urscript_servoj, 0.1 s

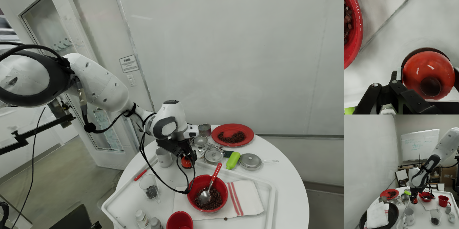R joints 8 45 -8 -102 10 146 -2, 652 3 75, 2 0 -100, 5 100 0, 66. Camera 295 -426 597, 57 72 -39, 69 -68 -24
servoj([0.1438, 0.7849, -0.1431, -1.7849, 0.1751, 2.5565, -0.0418])
rq_move(54)

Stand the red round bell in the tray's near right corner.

servoj([0.1323, 0.5964, -0.1885, -1.9424, 0.1758, 2.5008, -0.0314])
rq_move(175)
